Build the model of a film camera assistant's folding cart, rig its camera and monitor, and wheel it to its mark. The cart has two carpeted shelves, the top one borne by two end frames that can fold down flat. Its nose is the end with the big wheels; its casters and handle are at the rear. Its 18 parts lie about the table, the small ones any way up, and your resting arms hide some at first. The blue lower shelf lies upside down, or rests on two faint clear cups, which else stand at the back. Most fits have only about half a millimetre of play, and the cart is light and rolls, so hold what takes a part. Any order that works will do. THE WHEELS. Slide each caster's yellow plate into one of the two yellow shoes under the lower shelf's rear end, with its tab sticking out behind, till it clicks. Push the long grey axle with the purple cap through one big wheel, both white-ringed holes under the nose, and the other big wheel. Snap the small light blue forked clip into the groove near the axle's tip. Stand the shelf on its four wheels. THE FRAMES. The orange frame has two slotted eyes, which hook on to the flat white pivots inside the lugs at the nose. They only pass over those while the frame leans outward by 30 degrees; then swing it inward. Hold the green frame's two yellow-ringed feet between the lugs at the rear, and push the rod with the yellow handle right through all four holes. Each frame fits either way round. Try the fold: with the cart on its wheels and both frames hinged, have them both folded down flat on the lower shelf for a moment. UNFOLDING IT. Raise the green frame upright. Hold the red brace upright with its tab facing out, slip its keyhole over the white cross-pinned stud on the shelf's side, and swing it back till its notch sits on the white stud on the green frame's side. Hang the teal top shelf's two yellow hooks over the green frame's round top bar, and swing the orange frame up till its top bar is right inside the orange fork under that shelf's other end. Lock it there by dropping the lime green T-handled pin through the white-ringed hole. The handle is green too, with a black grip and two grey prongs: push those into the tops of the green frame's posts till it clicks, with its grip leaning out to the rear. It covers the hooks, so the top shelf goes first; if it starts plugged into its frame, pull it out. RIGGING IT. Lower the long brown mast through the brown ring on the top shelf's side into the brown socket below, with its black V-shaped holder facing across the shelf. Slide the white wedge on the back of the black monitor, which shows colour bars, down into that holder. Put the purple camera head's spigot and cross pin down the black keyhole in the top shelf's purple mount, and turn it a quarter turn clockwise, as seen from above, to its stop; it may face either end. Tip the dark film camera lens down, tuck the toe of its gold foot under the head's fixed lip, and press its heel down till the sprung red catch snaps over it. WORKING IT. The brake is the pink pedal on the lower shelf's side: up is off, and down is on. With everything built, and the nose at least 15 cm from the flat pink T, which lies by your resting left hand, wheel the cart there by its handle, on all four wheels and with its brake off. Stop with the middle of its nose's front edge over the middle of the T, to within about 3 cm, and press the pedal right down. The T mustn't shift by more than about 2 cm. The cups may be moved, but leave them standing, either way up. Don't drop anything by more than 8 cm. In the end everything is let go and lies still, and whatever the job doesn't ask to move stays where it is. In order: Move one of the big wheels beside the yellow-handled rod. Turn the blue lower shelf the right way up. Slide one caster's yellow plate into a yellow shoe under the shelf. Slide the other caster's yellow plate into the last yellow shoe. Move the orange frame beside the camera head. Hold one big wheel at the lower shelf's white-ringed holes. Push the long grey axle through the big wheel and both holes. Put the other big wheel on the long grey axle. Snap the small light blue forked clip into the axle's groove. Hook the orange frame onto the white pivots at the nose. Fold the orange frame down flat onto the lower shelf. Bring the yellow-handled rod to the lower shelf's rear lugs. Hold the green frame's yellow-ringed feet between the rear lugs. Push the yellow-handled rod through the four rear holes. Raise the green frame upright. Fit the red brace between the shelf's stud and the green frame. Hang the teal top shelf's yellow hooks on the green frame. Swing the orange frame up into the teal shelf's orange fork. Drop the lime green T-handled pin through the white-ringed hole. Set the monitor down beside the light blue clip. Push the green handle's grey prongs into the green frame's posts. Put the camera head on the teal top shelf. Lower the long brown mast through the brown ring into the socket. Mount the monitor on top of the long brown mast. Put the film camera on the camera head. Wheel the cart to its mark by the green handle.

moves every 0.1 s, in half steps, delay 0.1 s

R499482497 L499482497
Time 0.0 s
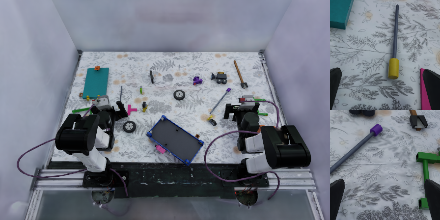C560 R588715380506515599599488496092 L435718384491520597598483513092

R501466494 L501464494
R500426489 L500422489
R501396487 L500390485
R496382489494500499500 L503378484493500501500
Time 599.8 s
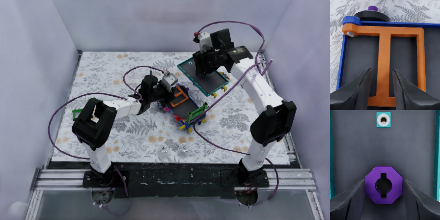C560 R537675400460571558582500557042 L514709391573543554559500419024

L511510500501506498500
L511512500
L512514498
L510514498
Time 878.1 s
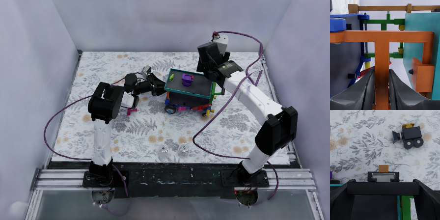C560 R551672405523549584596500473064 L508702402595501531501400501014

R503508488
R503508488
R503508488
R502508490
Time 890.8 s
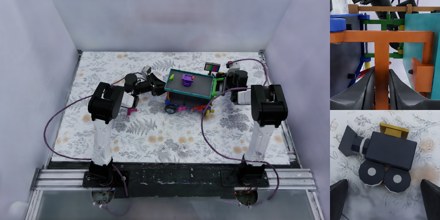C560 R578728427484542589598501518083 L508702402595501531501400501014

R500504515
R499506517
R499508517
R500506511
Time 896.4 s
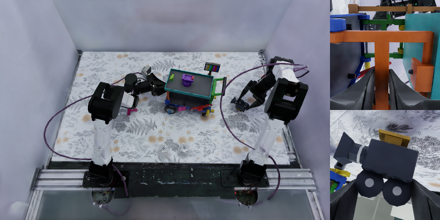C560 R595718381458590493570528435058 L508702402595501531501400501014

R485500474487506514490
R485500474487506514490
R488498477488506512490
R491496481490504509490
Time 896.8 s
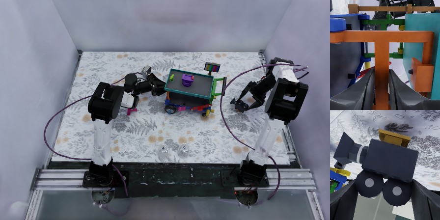C560 R594719380455589492568529433058 L508702402595501531501400501014

R493496486491502505490
R494498489494500504490
R496498494
hold
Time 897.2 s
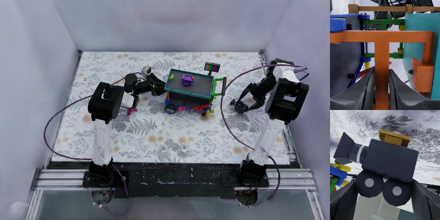C560 R593718378452587490567529431058 L508702402595501531501400501014

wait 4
R502506501
R502512501
R500518500
R502524501
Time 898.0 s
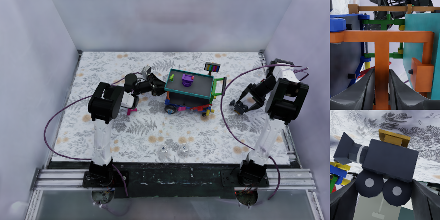C560 R593719377451587488566528431058 L508702402595501531501400501014

R502520505
R505516509506500496490
R504510511506500496490
R505508509506500496490
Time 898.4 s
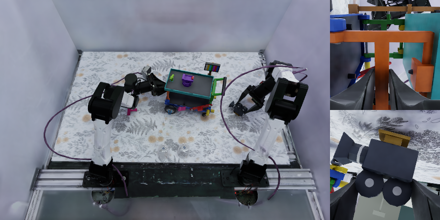C560 R593721377451586487566527430058 L508702402595501531501400501014

R504504511506500496490
R505504509506500496490
R503504508506500496490
R502502505
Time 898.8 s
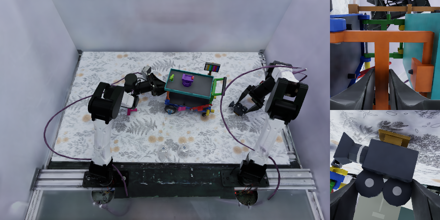C560 R593721377451587488567528431058 L508702402595501531501400501014

hold
R503500503
R503500503
R503500503
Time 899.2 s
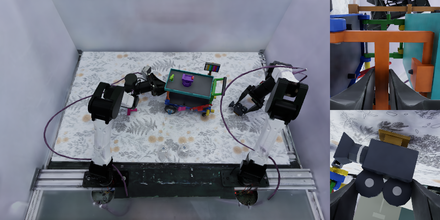C560 R593721377451587489566528431058 L508702402595501531501400501014

R503500503
R505500504
R505500504
R504500502
hold
R502500501501500498517
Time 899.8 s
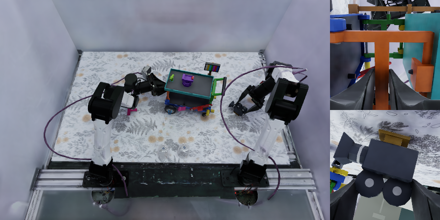C560 R593721377451587489566528431058 L508702402595501531501400501014

R502500501501500498517
R502500501501500498516
R498494495
R495492491
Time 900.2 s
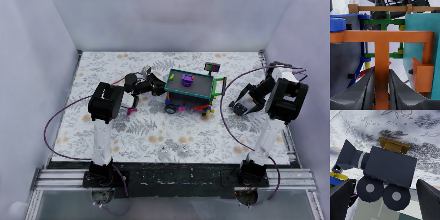C560 R594723379454588492567529432073 L508702402595501531501400501014

R495492491494500504500
R495492491494500504500
R495492491
R495494496
R498494499
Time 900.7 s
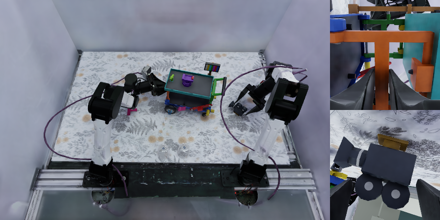C560 R594722377453588489567528431073 L508702402595501531501400501014

hold
R500498504
R501500507
R501500507
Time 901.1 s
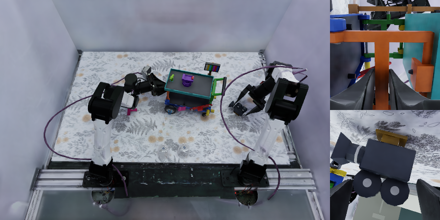C560 R593721377452587488567527431073 L508702402595501531501400501014

R499502506
R498502504
R499504502
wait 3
R506488502
R514472504
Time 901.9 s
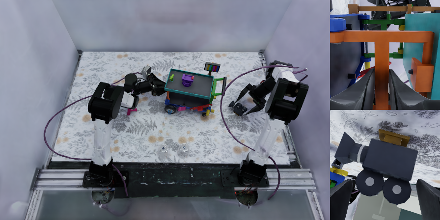C560 R593721378452587489567528431073 L508702402595501531501400501014

R519458502510496502500
R522452494517490505500
R516462483526484511500
R510462482538478512500
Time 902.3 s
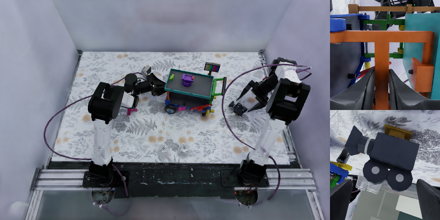C560 R596717379451587493567533433073 L508702402595501531501400501014

R505462485549476513500
R500468485555474513500
R501478492559472510486
R502486494560472508486
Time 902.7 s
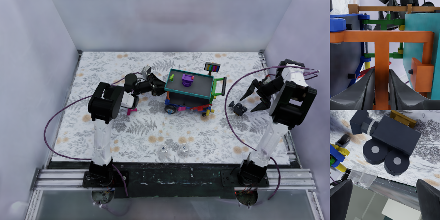C560 R597711376445583506570549448070 L508702402595501531501400501014

R503490497560472507490
R503490497563472505500
R505492498565474502500
R505492498567474501500
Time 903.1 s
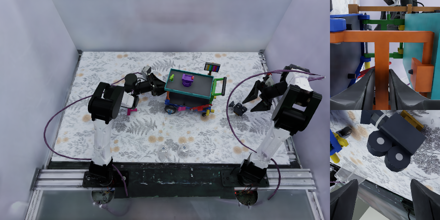C560 R597710374440578519572562469060 L508702402595501531501400501014

R505494498566474498500
R506496502567474496500
R506500502568474494492
R503500503568474494492
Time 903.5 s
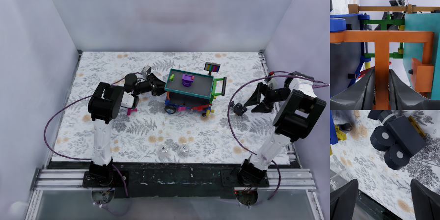C560 R598710372438571532573567493058 L508702402595501531501400501014

R505500504569476493494
R504500506569476491500
R504502506568478488500
R503502508569478486500
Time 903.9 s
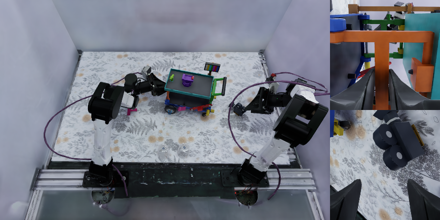C560 R598711370435563543574565516053 L508702402595501531501400501014

R503502508570478484500
R504502511570480484500
R504504511571480483500
R504504511571482483500
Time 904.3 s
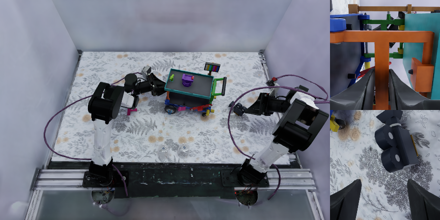C560 R598713370434553553575554538053 L508702402595501531501400501014

R502504512570482480500
R502504512570482480500
R503504514570482478500
R503504514571484476500
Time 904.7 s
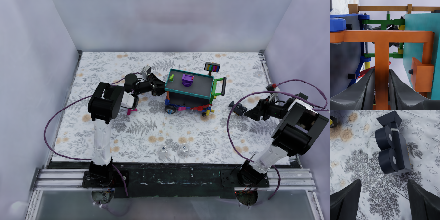C560 R598715369434543561575537555053 L508702402595501531501400501014

R501500513556488481500
R501496513554488480500
R503494514557488479500
R500498509552490481500
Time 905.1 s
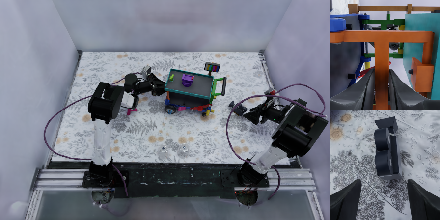C560 R599717371433535566574519565053 L508702402595501531501400501014

R499500506546492485500
R499492506535494489500
R499488506527494492500
R498490504519496495500
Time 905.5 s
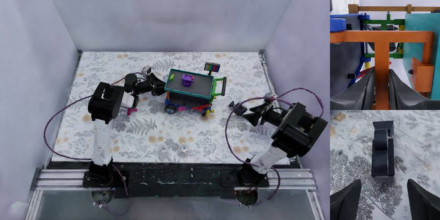C560 R599718371433529569573506568053 L508702402595501531501400501014

R496492500514498497500
R496494498512498498500
R494496498512498498500
R495496496509498500500
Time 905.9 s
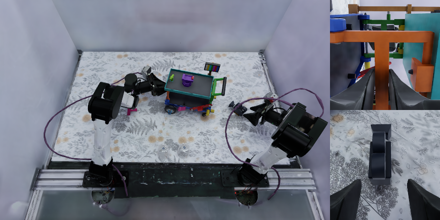C560 R599718372433527569572503569053 L508702402595501531501400501014

R496496498507498499500
R500494500
hold
hold
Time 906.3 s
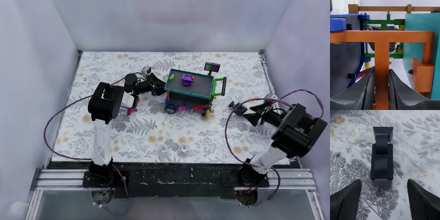C560 R598717371433525570572500570053 L508702402595501531501400501014

hold
hold
R491510507
R481520514
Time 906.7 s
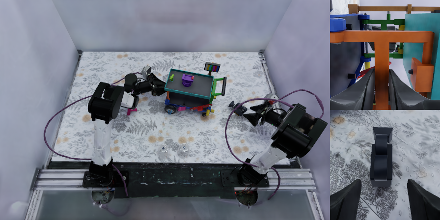C560 R599717372433525570572499570053 L508702402595501531501400501014

R484518513
R481520518498502499500
R488516523
R486520522
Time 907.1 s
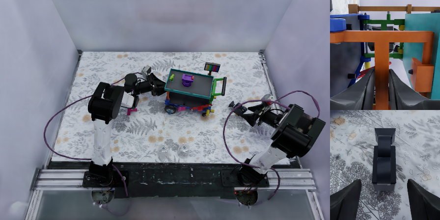C560 R596719372432523570572499570053 L508702402595501531501400501014

R490520522
R498518521497506497500
R498522519494506498500
R495526517492506499500
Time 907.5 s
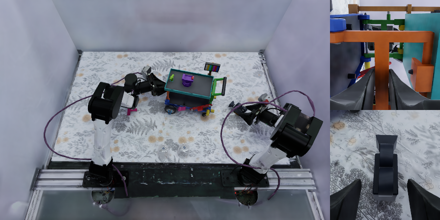C560 R594720374432522570572497570053 L508702402595501531501400501014

R494528519492506499500
R494530515492506499500
R497526512492506499500
R502522510492506499500
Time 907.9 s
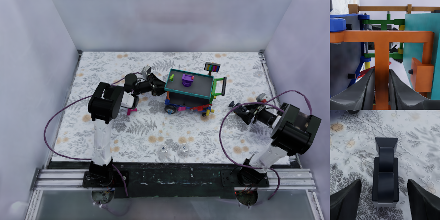C560 R592721376432522570572498570053 L508702402595501531501400501014

R502518510492506499500
R501520507492504499500
R501520507492504499500
R502520505490504498500
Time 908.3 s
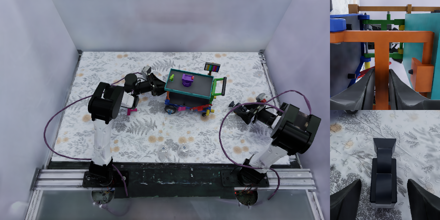C560 R593721376432522570572498570053 L508702402595501531501400501014

R502518505492504499500
R502510505494504498500
R503504503
hold
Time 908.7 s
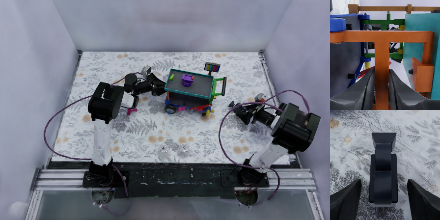C560 R593724377434525571573500568053 L508702402595501531501400501014

hold
hold
R500496500
R500496500
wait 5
R500496500502500501460
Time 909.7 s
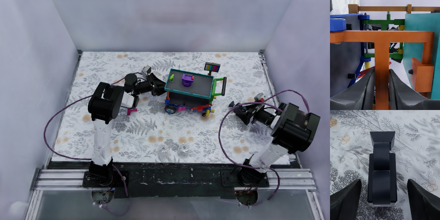C560 R593724377434526571573500568053 L508702402595501531501400501014

R500496500502500501460
R500496500502500501460
R500498500502500501473
R500498500502500501473
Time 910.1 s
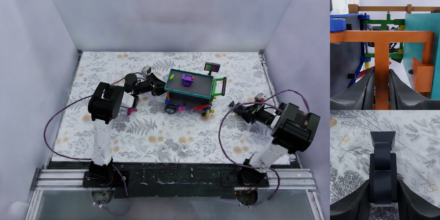C560 R593724377434525571573500568028 L508702402595501531501400501014

R500498500502500501473
hold
hold
R497500497
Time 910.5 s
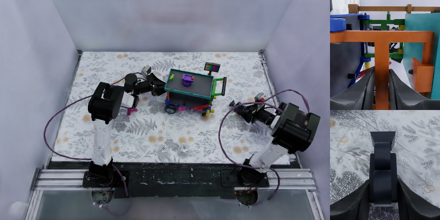C560 R593724377435525571573499568028 L508702402595501531501400501014

R497502497
hold
hold
hold
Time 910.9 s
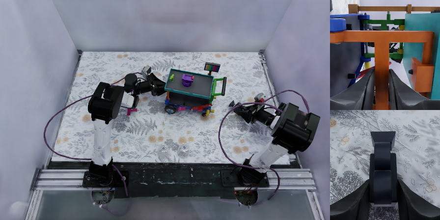C560 R593724377434525571573499568028 L508702402595501531501400501014

R498480499
R498462499
R509426495498498499490
R518398493
R529372493496494498490
R531366485494492499490
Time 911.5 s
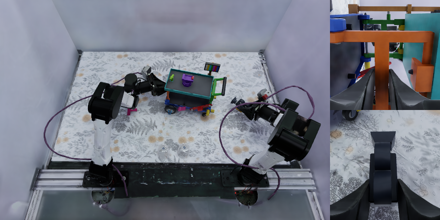C560 R596710378435525572573495568028 L508702402595501531501400501014

R514368478489490504490
R493372471486490507490
R476370470484490506490
R470360474487490505490
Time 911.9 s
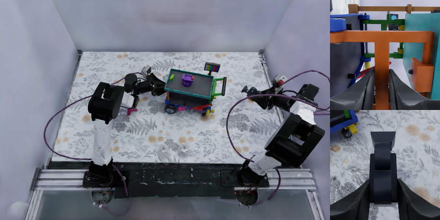C560 R600689378433527569571495570028 L508702402595501531501400501014

R456358481488488502490
R443364486487488501490
R411384490485484500490
R393400495482482497490
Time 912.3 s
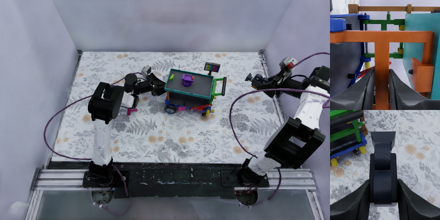C560 R594666379429527565566493575028 L508702402595501531501400501014

R392432497479484493490
R402456501480488491490
R413476506481494489490
R447490506484500491490
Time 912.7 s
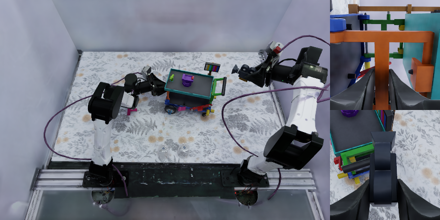C560 R576658379422533553555498583028 L508702402595501531501400501014

R451484513492500488490
R447480521497498486490
R431478524499494482490
R416482529499490482490
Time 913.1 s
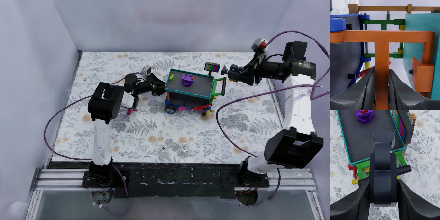C560 R565657379420538547550500586028 L508702402595501531501400501014

R421492538496490483490
R429502543495494482490
R430508546493492482490
R428510545495490481490
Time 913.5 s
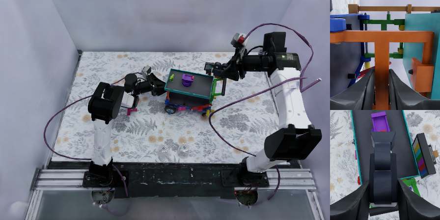C560 R551656382418543537541501591028 L508702402595501531501400501014

R432510542497490481490
R431520538495488481490
R430524535494488480490
R436524533494488480490
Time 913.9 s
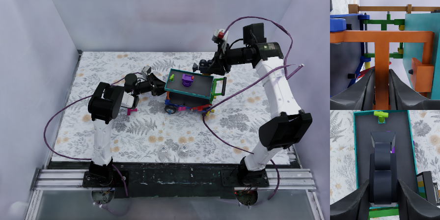C560 R538658387417548528532500595028 L508702402595501531501400501014

R444528528495492482490
R459528519496496485490
R469526515497498486490
R474518515501500487490
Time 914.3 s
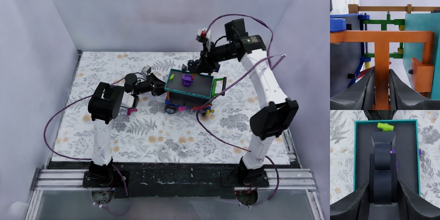C560 R529662390418553520526503597028 L508702402595501531501400501014

R480510515502500490490
R486512513501502492490
R487510514503504493490
R487512514503504493490
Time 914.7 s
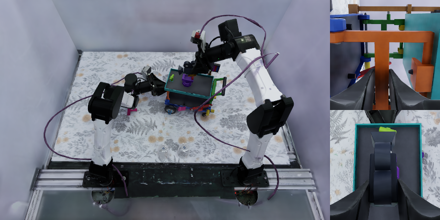C560 R526664391418555518524503597028 L508702402595501531501400501014

R485514515505504493490
R484518517505504493490
R488520519504504495490
R493518517502504494490
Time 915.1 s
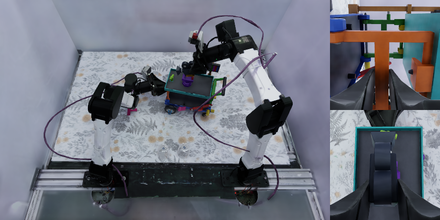C560 R524665391419555519524503597028 L508702402595501531501400501014

R495512515504504495490
R498510514505504493490
R498510514505504493490
R497510512503504493490
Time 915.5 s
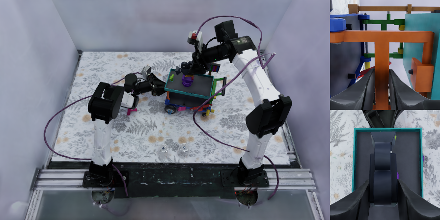C560 R524665391419555519525502597028 L508702402595501531501400501014

R498510510502504494490
R499508508
R501506507
R502504505
